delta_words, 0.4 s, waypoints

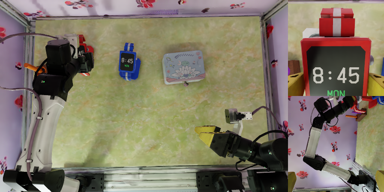R 163 536 -58, -93 13 34, 16 98 7, 93. L -250 685 217, -4 80 60, 100 3 3, 66. Camera 862, 0 100 9, 100 0 0

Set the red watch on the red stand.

R right 0 tipaway 0 close 1 L left 25 away 35 tipaway 3 cw 3 tipright 1 close 14
